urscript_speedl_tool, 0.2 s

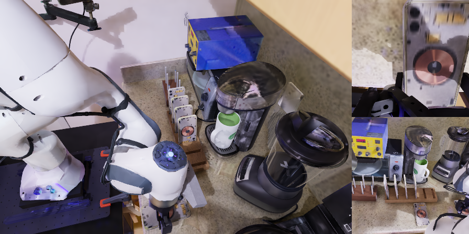R -52 707 220, -11 99 -1, 29 2 -96, 76. Camera 749, 0 75 66, 100 0 0

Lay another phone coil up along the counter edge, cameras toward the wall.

speedl(in_tool([0.009, -0.006, 0.069, 0.04, 0.00, 0.00]), a=5)
rq_move(146)
